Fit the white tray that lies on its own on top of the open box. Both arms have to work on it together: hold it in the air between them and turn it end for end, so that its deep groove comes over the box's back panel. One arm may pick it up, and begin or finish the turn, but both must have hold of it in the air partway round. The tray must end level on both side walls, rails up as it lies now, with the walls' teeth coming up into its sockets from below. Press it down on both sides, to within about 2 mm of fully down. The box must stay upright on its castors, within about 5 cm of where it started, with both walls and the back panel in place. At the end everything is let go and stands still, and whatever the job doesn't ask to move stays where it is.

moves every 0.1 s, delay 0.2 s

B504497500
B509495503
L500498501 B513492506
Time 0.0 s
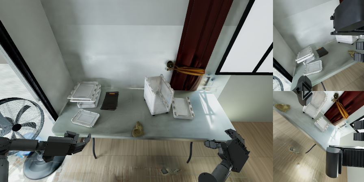C541 R611672338484571568402494483124e605635235 L402676349467544584594510532129e387631259 E500541

B516491507
B517490507
B517490508
B517490508
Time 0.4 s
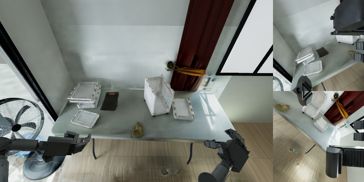C541 R611672338484571568402494483124e604635235 L402676349467544584594510532129e387631258 E500541

B517490508
B518490508
B518490508
B518489508
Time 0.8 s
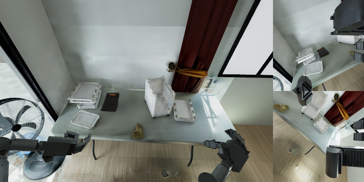C541 R612672338484571568402494483124e605635235 L402676349467544584594510532129e387631258 E500541

B517489508
B517489508
B517490508
B517490508
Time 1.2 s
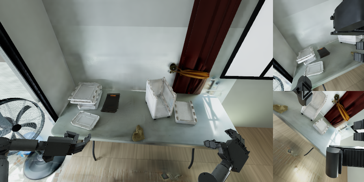C541 R612672338484571568402494483124e604635235 L402676349467544584594510532129e387631258 E500541

B517490508
B517490508
B518490508
B518490508
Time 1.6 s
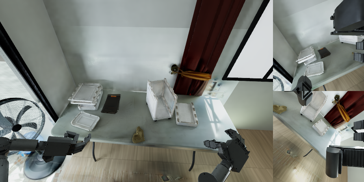C541 R612672338484571568402494483124e604635235 L402676349467544584594510532129e387631258 E500541

B518490509
B517489509
B517489509
B517489508
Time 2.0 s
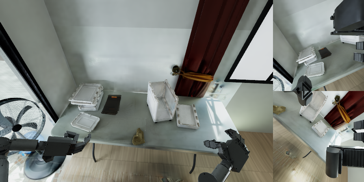C541 R612672338484571568402494483124e605635235 L402676349467544584594510532129e387631258 E500541

B517490508
B517490508
B517490508
B517490508
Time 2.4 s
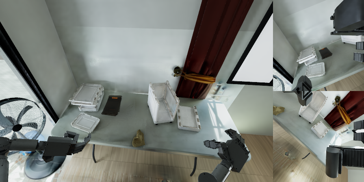C541 R612672338484571568402494483124e605635235 L402676349467544584594510532129e387631258 E500541

B517490508
B518490508
B518489508
B518489508
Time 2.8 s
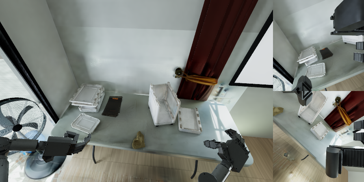C541 R612672338484571568402494483124e605635235 L402676349467544584594510532129e387631258 E500541

B517489508
B517490508
B517490508
B517490508
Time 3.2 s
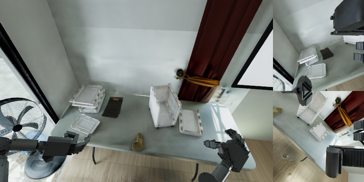C541 R612672338484571568402494483124e604635235 L402676349467544584594510532129e387631258 E500541

B517490509
B517489509
B517489508
B517489508
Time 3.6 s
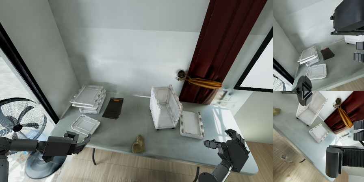C541 R612672338484571568402494483124e605635235 L402676349467544584594510532129e387631259 E500541

B517490508
B517490508
B517490508
B518490508
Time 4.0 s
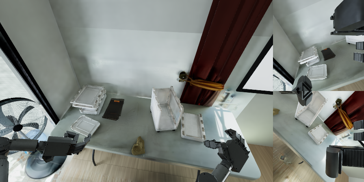C541 R612672338484571568402494483124e605635235 L402676349467544584594510532129e387631258 E500541

B518490508
B518489508
B517489508
B517489508
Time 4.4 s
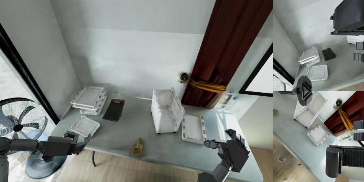C541 R612672338484571568402494483124e605635235 L402676349467544584594510532129e387631258 E500541

B517490508
B517490509
B517490509
B517490509
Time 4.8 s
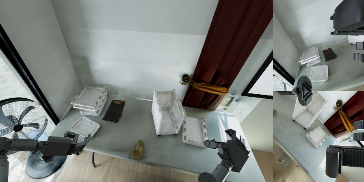C541 R612672338484571568402494483124e605635235 L402676349467544584594510532129e387631258 E500541

B517489508
B517489508
B517489508
B517490508
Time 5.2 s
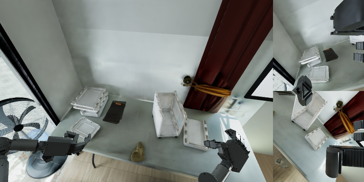C541 R612672338484571568402494483124e604635235 L402676349467544584594510532129e387631258 E500541

B517490508
B517490508
B517490508
B517489508
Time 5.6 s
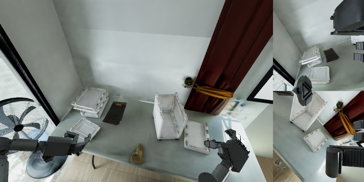C541 R612672338484571568402494483124e605635235 L402676349467544584594510532129e387631258 E500541

B517489508
B517489508
B517490508
B517490508
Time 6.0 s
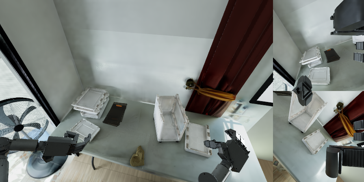C541 R612672338484571568402494483124e604635235 L402676349467544584594510532129e387631258 E500541

B517490508
B517490508
B517489509
B518489509
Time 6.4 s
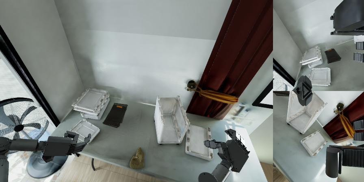C541 R612672338484571568402494483124e605635235 L402676349467544584594510532129e387631258 E500541

B518489508
B518490508
B517490508
B517490508
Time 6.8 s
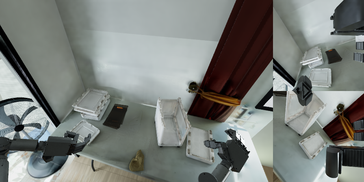C541 R612672338484571568402494483124e604635235 L402676349467544584594510532129e387631258 E500541

B517490508
B517489508
B517489508
B517489508
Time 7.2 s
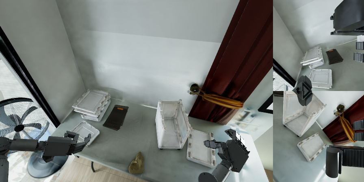C541 R612672338484571568402494483124e605635235 L402676349467544584594510532129e387631258 E500541

B517489508
B517490508
B517490509
B517490509
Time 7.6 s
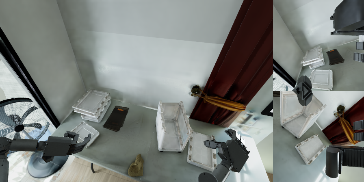C541 R612672338484571568402494483124e604635235 L402676349467544584594510532129e387631258 E500541

B517490508
B517489508
B517489508
B517489508
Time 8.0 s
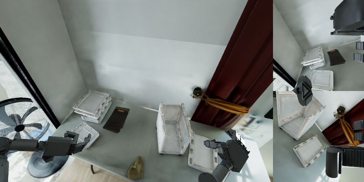C541 R612672338484571568402494483124e605635235 L402676349467544584594510532129e387631258 E500541

B517490508
B517490508
B517490508
B517490508
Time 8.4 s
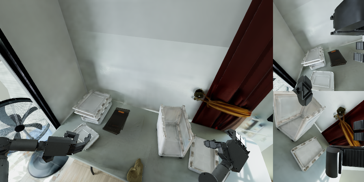C541 R612672338484571568402494483124e605635235 L402676349467544584594510532129e387631258 E500541

B517489508
B517489508
B517489508
B517489508
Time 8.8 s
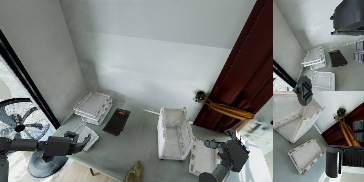C541 R612672338484571568402494483124e605635235 L402676349467544584594510532129e387631258 E500541

B517490508
B517490509
B517490509
B517490508
